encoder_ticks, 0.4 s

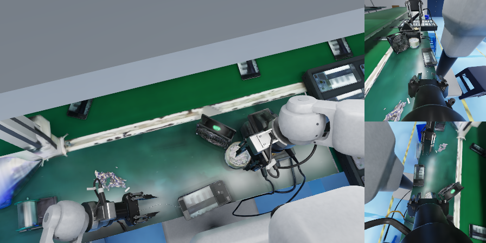R joints -76 -53 59 134 82 -23 -44, 244 -71 150, -7 30 -95, 98 20 -1, 40. L joints 142 -21 -96 -130 -36 4 70, 195 204 54, -3 -71 -70, -100 4 0, 42. Camera 135 136 1042, 29 -8 -95, -26 -97 0
1178,1441,2716,3568,2975,1786,1544,40,3664,1805,952,570,1641,2097,2848,42

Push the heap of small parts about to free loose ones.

1213,1636,2561,3355,2889,1936,1345,40,3635,1985,903,766,1699,2001,2984,40
